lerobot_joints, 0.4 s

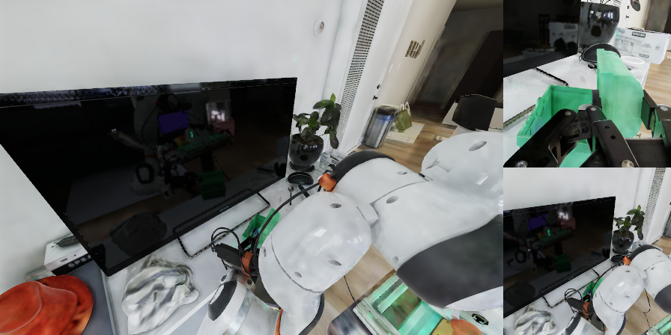R joints 73 76 -6 -79 -55 81 -29, 386 331 108, 59 -81 -2, -80 -58 11, 40. Camera 49 577 684, 74 -40 -54, -47 -88 2
{"j1.pos": 73.2, "j2.pos": 75.8, "j3.pos": -6.2, "j4.pos": -79.4, "j5.pos": -55.0, "j6.pos": 80.8, "j7.pos": -29.4, "grip.pos": 45}

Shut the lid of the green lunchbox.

{"j1.pos": 70.5, "j2.pos": 79.8, "j3.pos": -4.6, "j4.pos": -71.4, "j5.pos": -56.8, "j6.pos": 76.5, "j7.pos": -56.0, "grip.pos": 0}
